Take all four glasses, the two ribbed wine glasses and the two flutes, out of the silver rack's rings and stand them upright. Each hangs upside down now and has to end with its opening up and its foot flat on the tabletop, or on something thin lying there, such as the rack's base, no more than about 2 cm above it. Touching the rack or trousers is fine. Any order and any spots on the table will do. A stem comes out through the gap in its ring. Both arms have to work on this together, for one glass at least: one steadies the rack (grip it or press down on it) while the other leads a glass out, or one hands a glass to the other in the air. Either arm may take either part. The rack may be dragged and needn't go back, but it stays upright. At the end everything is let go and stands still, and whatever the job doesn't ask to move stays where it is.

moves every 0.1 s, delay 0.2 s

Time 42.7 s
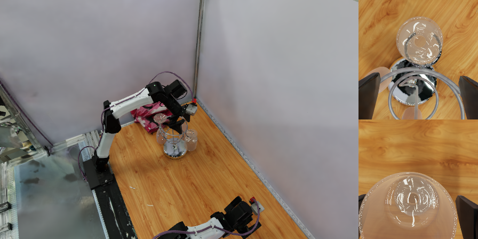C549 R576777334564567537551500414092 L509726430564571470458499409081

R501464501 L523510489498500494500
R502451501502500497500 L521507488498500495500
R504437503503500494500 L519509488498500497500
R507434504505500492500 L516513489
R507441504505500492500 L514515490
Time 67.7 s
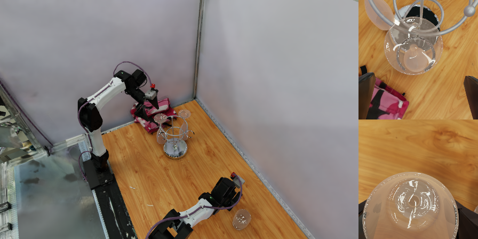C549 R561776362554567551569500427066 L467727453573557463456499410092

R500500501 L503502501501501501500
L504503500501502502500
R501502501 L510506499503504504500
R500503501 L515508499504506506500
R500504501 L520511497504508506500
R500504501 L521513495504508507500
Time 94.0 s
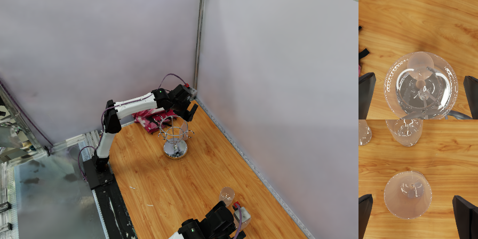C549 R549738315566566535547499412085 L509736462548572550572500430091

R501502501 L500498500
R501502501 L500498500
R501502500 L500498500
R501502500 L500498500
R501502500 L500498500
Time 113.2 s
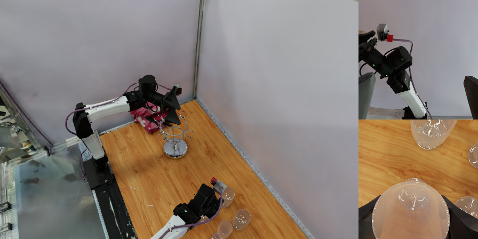C549 R536752345552564556573500431054 L502685414589502454502400499092

R498505496498501502539
R498506496498501502539
R498505496498501502536
hold
R502493504
R503492504503500499500
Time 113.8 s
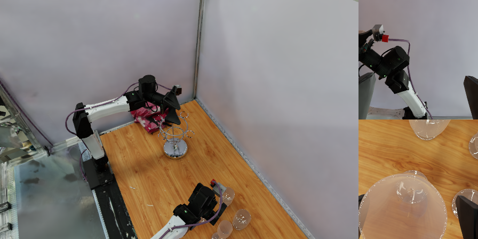C549 R535756343551568552572499431092 L502685414589502454502400499092

R503492505503500499500
R503490504503500499500
R502487505503499499500
R501479504503499499500
R501471504503499498500
R498458500503500498500
R494450496503500497500
R486442487506500495500
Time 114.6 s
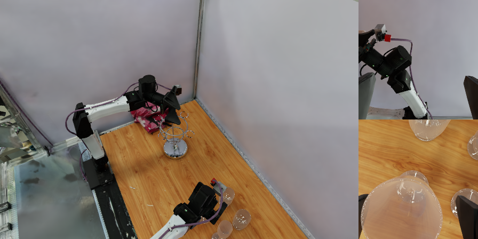C549 R535753343551568553572499431092 L502685414589502454502400499092

R478436479508500493500
R469435469511500490500
R464436463513500489500
R464447464513500489500
R466464466510500491500
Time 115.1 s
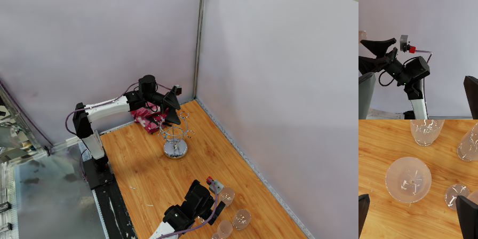C549 R529729336557556559572499431092 L502685414589502454502400499092

R476486476505500496500
R485499486502500499500
R493506494
R496509497
R497507498
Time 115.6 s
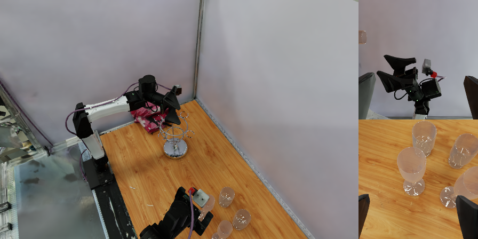C549 R520717327563543565572499431092 L502685414589502454502400499092

R497505499
R497504499
R497504499
R498502499
hold
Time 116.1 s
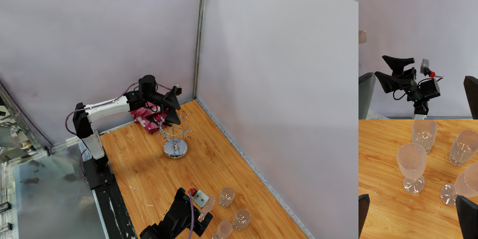C549 R520719327562544565572499431092 L502685414589502454502400499092

hold
hold
hold
hold
hold
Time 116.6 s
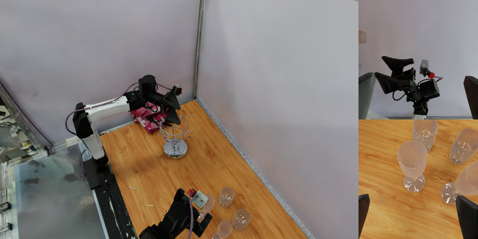C549 R519719327562544565572499431092 L502685414589502454502400499092

hold
hold
hold
hold
hold
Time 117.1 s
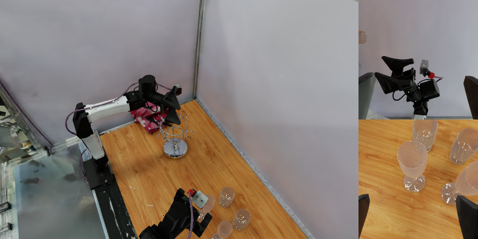C549 R519719327562544565572500431092 L502685414589502454502400499092

hold
hold
hold
hold
hold
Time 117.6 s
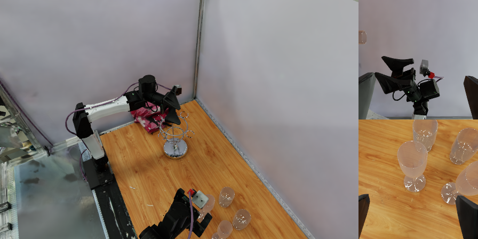C549 R519719327562544565572500431092 L502685414589502454502400499092

done
